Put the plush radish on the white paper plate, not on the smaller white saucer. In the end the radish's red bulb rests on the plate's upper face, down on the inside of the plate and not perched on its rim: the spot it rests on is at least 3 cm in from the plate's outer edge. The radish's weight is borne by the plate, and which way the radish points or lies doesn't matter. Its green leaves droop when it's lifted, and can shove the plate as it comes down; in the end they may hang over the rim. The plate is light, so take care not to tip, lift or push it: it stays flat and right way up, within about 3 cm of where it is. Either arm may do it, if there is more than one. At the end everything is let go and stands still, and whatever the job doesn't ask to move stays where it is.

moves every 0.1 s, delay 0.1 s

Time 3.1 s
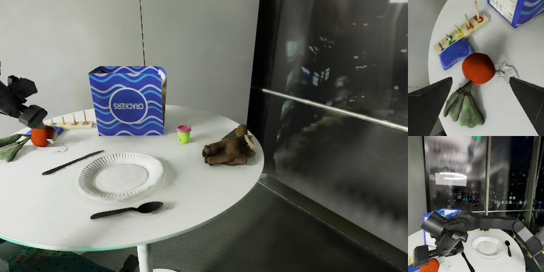C524 R365576429505580560592521466086

hold
hold
hold
hold
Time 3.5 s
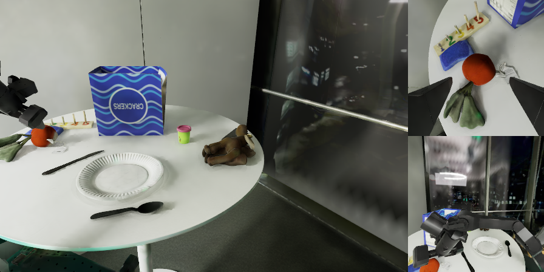C524 R365576429505580560591521465086

R499504503500501501500
R499510506
R500513508499502501500
R500513508
R499513509499502502500
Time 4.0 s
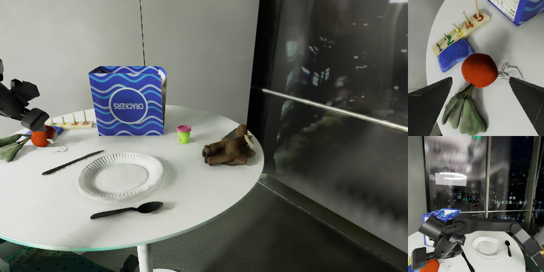C524 R364579431505580560591521464086

R499512508
R499511507
R500510506500501501500
R500509506
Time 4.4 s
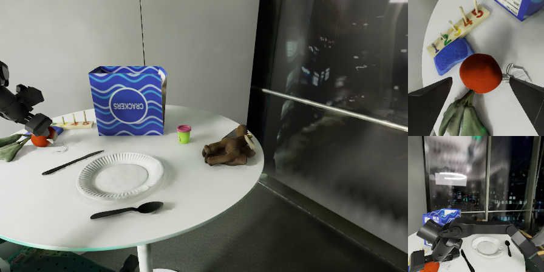C524 R364584434505580559589523462086

R500508505
R500507505
R500507504
R500507504
